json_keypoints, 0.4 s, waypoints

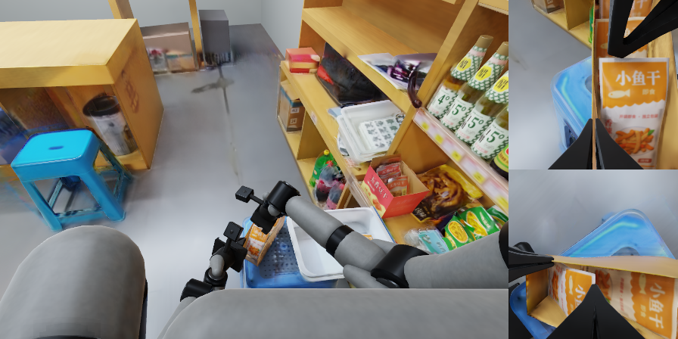R 496 50 111, 14 32 -94, 86 -50 -4, 0. L 459 99 72, 76 -47 -45, -53 -85 -1, 2. Base. Camera 61 59 805, 70 1 -72, 0 -100 0
{"right": {"points": [479.1, 11.1, 223.5, 487.6, 55.0, 111.8, 504.9, 44.9, 110.9]}, "left": {"points": [367.5, 154.7, 125.4, 453.1, 89.2, 71.5, 464.7, 107.9, 71.7]}, "base": [0.0, 0.0, 0.000]}

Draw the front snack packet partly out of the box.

{"right": {"points": [483.9, 8.8, 225.1, 475.5, 62.0, 117.4, 492.5, 52.2, 113.2]}, "left": {"points": [368.4, 153.0, 126.7, 454.2, 88.0, 72.8, 464.9, 105.0, 73.0]}}
